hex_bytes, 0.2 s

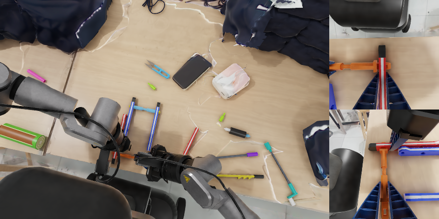R -84 893 13, -69 71 14, 20 0 98, 13. L -180 893 56, -3 98 -21, -98 1 21, 12. Camera 911, 0 98 22, 100 0 0

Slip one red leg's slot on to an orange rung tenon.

800800800800800800FFF8007DE801800800800FFF
